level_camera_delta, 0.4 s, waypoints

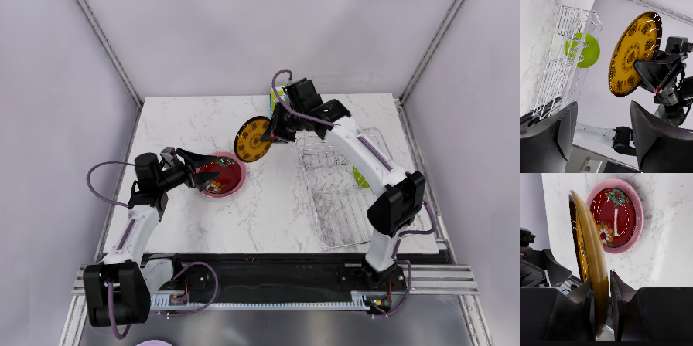R -3 696 519, -59 69 41, 77 63 5, 10. L -160 737 446, 73 26 63, 1 -93 36, 56. Camera 955, -3 87 49, 100 3 0

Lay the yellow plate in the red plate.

R492512498497498501490 L500500500500500500499
